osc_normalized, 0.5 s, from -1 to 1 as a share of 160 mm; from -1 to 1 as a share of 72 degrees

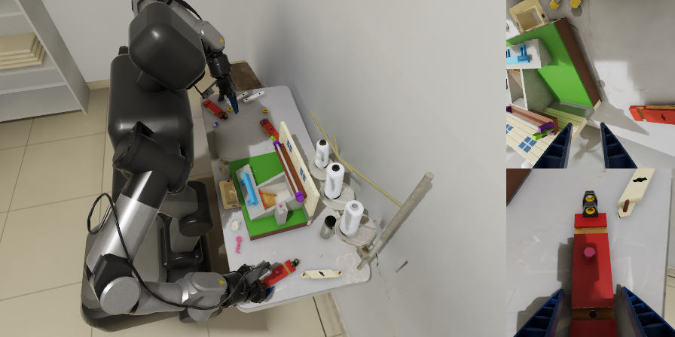R 228 -387 23, 67 22 -70, 31 -95 0, 57. L 268 287 191, 18 -60 -78, 30 79 -54, 26. Camera 115 -677 1085, 14 58 -80, 97 -23 0

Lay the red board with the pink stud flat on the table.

[0.033, 0.011, -0.030, 0.000, 0.000, 0.000, -0.15, 0.000, 0.000, 0.000, 0.000, 0.000, 0.000, 0.49]
